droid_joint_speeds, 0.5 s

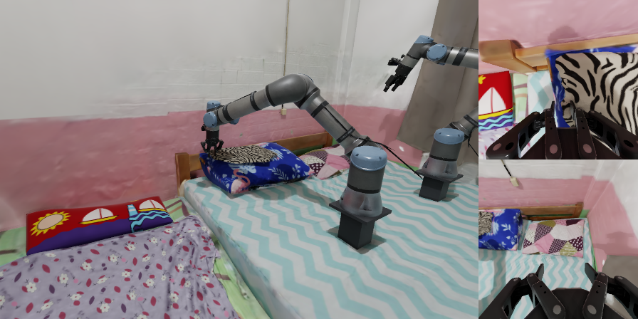R joints -72 -54 -112 -78 81 16, 375 -416 546, 46 -2 -89, -1 -100 1, 87. L joints -61 -140 -63 -59 84 35, 802 604 180, 18 -2 -98, -12 -99 0, 36. Camera -470 1197 612, 81 -50 -31, -53 -85 0

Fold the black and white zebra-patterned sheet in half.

[0.00, 0.00, 0.00, 0.00, 0.00, 0.00, 0.01, 0.00, 0.00, 0.00, 0.01, -0.01, 0.00, 1.00]
